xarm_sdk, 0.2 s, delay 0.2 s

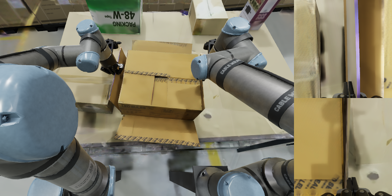R 493 -301 266, 0 0 -100, -8 -100 0, 4. L 532 160 224, -1 -21 -98, -8 -97 21, 4. Camera 64 -4 900, 44 0 -90, 1 -100 1
right.set_servo_cartesian([492.7, -300.7, 265.6, 179.8, -0.1, -4.9])
right.set_gripper_position(38)
left.set_servo_cartesian([531.6, 160.2, 223.6, 168.0, -0.3, -4.8])
left.set_gripper_position(43)

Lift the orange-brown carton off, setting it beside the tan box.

right.set_servo_cartesian([492.3, -300.8, 232.8, 179.9, -0.1, -4.8])
right.set_gripper_position(0)
left.set_servo_cartesian([531.5, 159.1, 190.2, 167.9, -0.3, -4.8])
left.set_gripper_position(0)
